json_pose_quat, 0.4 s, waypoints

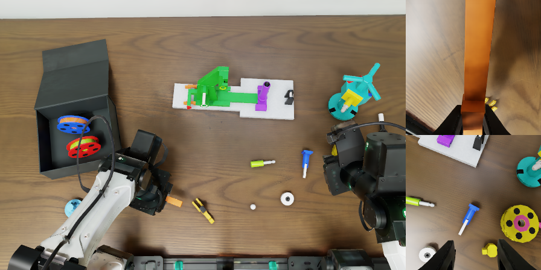R 238 -230 204, 59 9 -80, 30 -95 12, 33. L 173 149 67, -6 -25 -97, 93 -36 3, 14. Camera 42 40 915, 33 2 -94, 0 -100 -2
{"right": {"position": [0.238, -0.230, 0.204], "rotation": [0.007, 0.936, 0.164, 0.313], "gripper": 0.033}, "left": {"position": [0.173, 0.149, 0.067], "rotation": [0.086, 0.819, 0.560, -0.096], "gripper": 0.014}}

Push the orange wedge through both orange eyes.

{"right": {"position": [0.213, -0.132, 0.196], "rotation": [0.041, 0.856, 0.209, 0.472], "gripper": 0.034}, "left": {"position": [0.234, 0.045, 0.163], "rotation": [0.075, 0.936, 0.341, -0.045], "gripper": 0.000}}
